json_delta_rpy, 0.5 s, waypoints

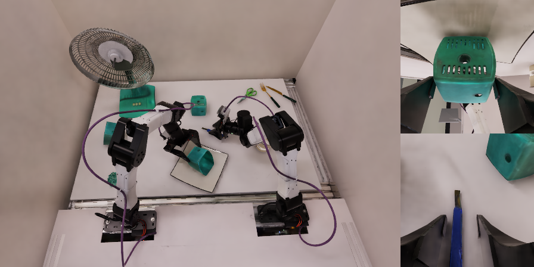R 427 -54 27, 47 84 -28, 87 -48 0, 40. L 265 51 84, -28 -37 -88, 80 -60 0, 77. Camera -210 42 964, 55 -3 -84, -5 -100 0

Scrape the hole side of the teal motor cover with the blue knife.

{"right": {"position": {"x": -5.9, "y": -0.1, "z": -7.7}, "rotation": {"roll": -0.2, "pitch": 0.7, "yaw": 0.8}, "grip": 0.49}, "left": {"position": {"x": 0.5, "y": -0.3, "z": -0.1}, "rotation": {"roll": -0.1, "pitch": -0.1, "yaw": 0.0}, "grip": 0.66}}
